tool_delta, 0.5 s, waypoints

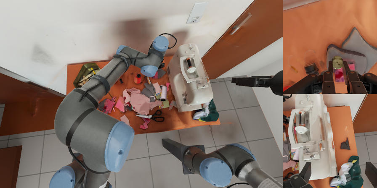R 405 385 174, -3 89 46, 100 1 4, 88. L 109 738 419, 2 99 13, 99 0 -12, 18. Camera 806, 2 96 28, 100 -2 0

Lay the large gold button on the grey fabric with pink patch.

L496500522500500500482
